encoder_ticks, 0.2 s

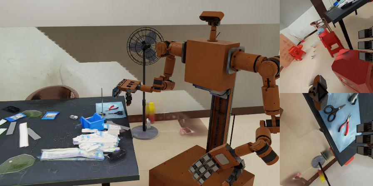R joints 91 -80 -107 -109 -79 89 55, 332 -547 111, -16 4 -99, 50 87 -5, 108, tips -128 -35 145, -216 -156 116, -193 -188 114, -167 -214 100. L joints -85 -76 -118 91 -57 -114 2, 448 394 -11, 91 31 -26, 32 -95 -3, 121, tips -131 38 143, -216 178 106, -191 209 105, -161 232 94. Torso joints 599. Base. Camera 1412 957 857, -59 -73 -34, -78 63 0
3081,1141,826,807,1153,3066,2677,108,-128,-35,145,-216,-156,116,-193,-188,114,-167,-214,100,1084,1181,708,3082,1397,754,2072,121,-131,38,143,-216,178,106,-191,209,105,-161,232,94,599,0,0,2048

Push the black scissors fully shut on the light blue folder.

3070,1135,818,791,1140,3074,2671,114,-127,-32,147,-226,-162,109,-203,-194,107,-176,-221,93,1084,1181,708,3082,1397,754,2072,121,-131,38,143,-216,177,107,-191,209,105,-160,232,95,599,0,0,2048
